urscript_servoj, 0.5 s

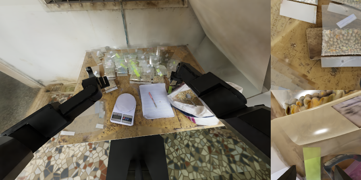R joints -44 18 39 -39 -48 -28 77, 630 -293 54, -10 3 -99, -36 -93 0, 41. L joints 21 -33 -48 102 33 71 -63, 537 274 155, 49 22 -85, 42 -91 0, 99. Torso joints 15. Base. Camera 216 22 642, 51 0 -86, 1 -100 0
servoj([-0.7594, 0.3190, 0.6745, -0.6799, -0.8400, -0.4809, 1.3470]) # right
rq_move(150) # right
servoj([0.3735, -0.5817, -0.8305, 1.7819, 0.5768, 1.2376, -1.0988]) # left
rq_move(2) # left
set_torso([0.015])
set_base([0.000, 0.000, 0.0000])

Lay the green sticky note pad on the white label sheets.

servoj([-0.7594, 0.2700, 0.6749, -0.5534, -0.8415, -0.4031, 1.2495]) # right
rq_move(147) # right
rq_move(0) # left
